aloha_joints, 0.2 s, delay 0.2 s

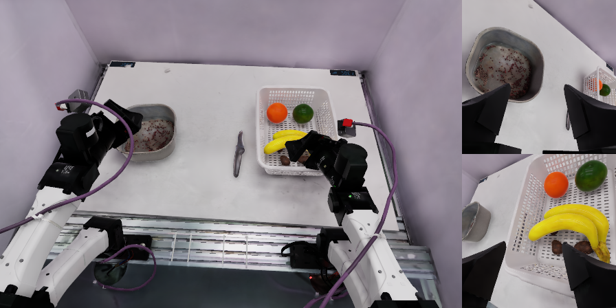R joints 3 38 18 6 -17 28, 276 -224 161, 91 34 -25, 17 -84 -51, 84. L joints -6 40 36 -14 -7 -38, 288 271 226, 95 1 -30, 19 -81 55, 84. Camera -164 -49 821, 52 3 -85, 5 -100 -1
[-0.109, 0.690, 0.628, -0.246, -0.116, -0.660, 1.00, 0.050, 0.663, 0.308, 0.102, -0.296, 0.494, 1.00]

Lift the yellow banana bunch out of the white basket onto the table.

[-0.109, 0.690, 0.628, -0.246, -0.116, -0.660, 1.00, -0.035, 0.808, 0.409, 0.040, -0.470, 0.317, 1.00]
